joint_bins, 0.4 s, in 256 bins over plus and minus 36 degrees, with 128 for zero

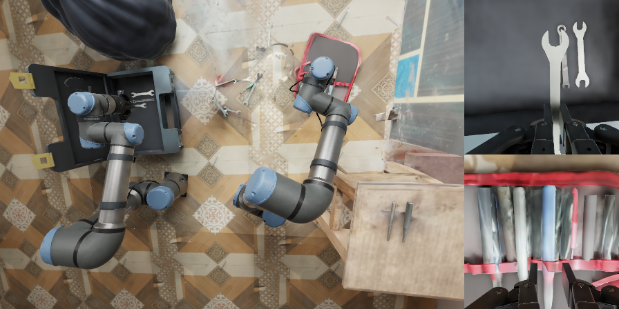R joints 72 -61 97 -129 -101 -192, 628 -402 55, -2 -20 -98, 12 97 -20, 25. L joints 94 -93 114 -111 -90 -92, 432 443 186, 0 0 -100, 100 10 0, 9. Camera 470 -143 1175, -21 9 -97, 10 -99 -12

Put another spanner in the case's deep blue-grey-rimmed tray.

128 128 128 128 128 128 73 130 137 137 110 128 127 1
